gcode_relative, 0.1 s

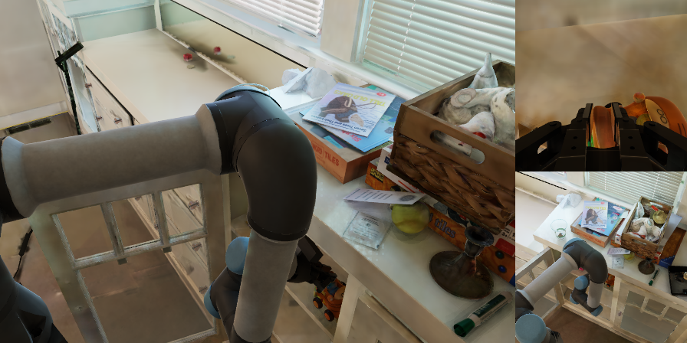R 616 -156 98, 72 -32 -62, -41 -91 0, 19. Camera 23 -450 908, 59 53 -61, 66 -75 0

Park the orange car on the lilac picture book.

G91 G1 X-14.5 Y9.3 Z1.4 A0.3 B0.8 C0.3 S0.0
